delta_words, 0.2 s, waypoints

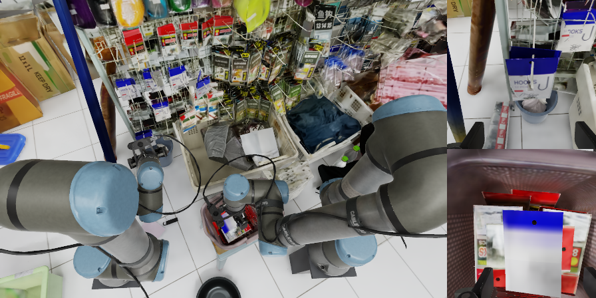R 52 974 271, 0 100 0, -54 0 84, 87. L -301 874 502, -31 67 68, 91 0 41, 87. Camera 1367, 1 86 51, 100 -1 0

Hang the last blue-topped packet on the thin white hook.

R right 1 down 12 ccw 1 close 9 L right 0 open 1
